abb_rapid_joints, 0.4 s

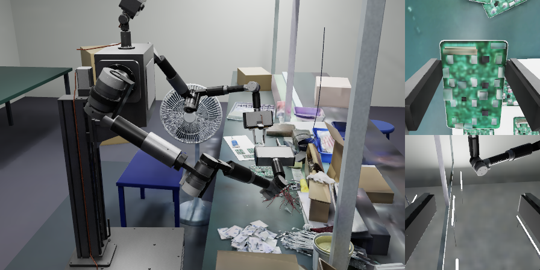R joints 151 -78 -11 43 20 67 49, 659 -2 261, -1 99 17, -100 -1 1, 56. L joints -122 -66 116 -80 -51 89 60, 672 408 102, 8 -35 -93, -98 -17 -2, 43. Torso joints 556. Base. Camera 387 -1632 883, -1 94 -34, 100 1 0
T_ROB_R: MoveAbsJ [151.1,-77.9,-11.1,42.8,20.4,66.7,49.2], vmax, fine, tool0;
T_ROB_R: g_MoveTo 55.7;
T_ROB_L: MoveAbsJ [-121.8,-65.9,115.5,-80.3,-51.4,89.5,59.6], vmax, fine, tool0;
T_ROB_L: g_MoveTo 43.2;
Set_torso [555.5];
Set_base [0.0,0.0,0.0];

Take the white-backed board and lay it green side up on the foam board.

T_ROB_R: g_MoveTo 55.0;
T_ROB_L: MoveAbsJ [-120.2,-56.0,119.0,-77.4,-42.2,91.8,62.6], vmax, fine, tool0;
T_ROB_L: g_MoveTo 31.8;
Set_base [0.0,-0.1,0.2];
